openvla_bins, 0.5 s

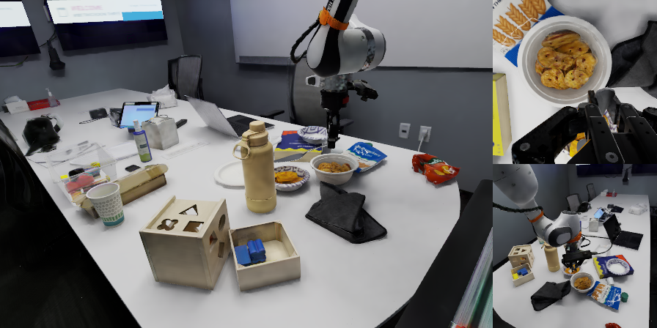R 260 -64 854, 7 90 44, -19 44 -88, 18. Camera 484, -10 -90 -43

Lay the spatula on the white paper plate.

129 130 129 127 128 128 0
